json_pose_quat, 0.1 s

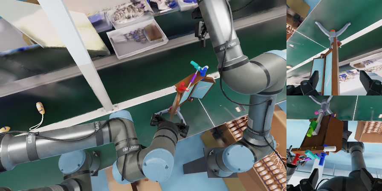R 421 -254 493, -74 -11 -66, 26 -95 -14, 88. L 153 -71 353, 67 -25 -70, 36 93 1, 88. Camera -80 39 1008, 46 1 -89, -1 -100 -2
{"right": {"position": [0.421, -0.254, 0.493], "rotation": [0.010, -0.899, -0.151, 0.411], "gripper": 0.088}, "left": {"position": [0.153, -0.071, 0.353], "rotation": [0.382, 0.174, 0.905, -0.065], "gripper": 0.088}}

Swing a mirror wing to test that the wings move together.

{"done": true}
